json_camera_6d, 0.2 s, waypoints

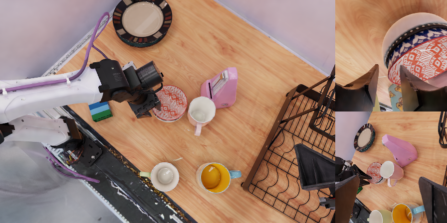R 270 80 397, 0 -85 53, 80 32 51, 86. L -46 -6 702, 22 12 97, 84 -53 -13, 32. Camera 763, 0 -25 -97
{"right": {"position": [0.270, 0.080, 0.397], "rotation": [0.601, -0.425, -0.677, 0.799, 0.317, 0.510], "gripper": 0.086}, "left": {"position": [-0.046, -0.006, 0.702], "rotation": [-0.500, -0.839, 0.214, 0.838, -0.531, -0.128], "gripper": 0.032}}

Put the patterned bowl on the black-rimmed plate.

{"right": {"position": [0.270, 0.080, 0.397], "rotation": [0.600, -0.425, -0.677, 0.800, 0.316, 0.510], "gripper": 0.086}, "left": {"position": [-0.043, -0.009, 0.697], "rotation": [-0.500, -0.836, 0.227, 0.832, -0.536, -0.140], "gripper": 0.000}}
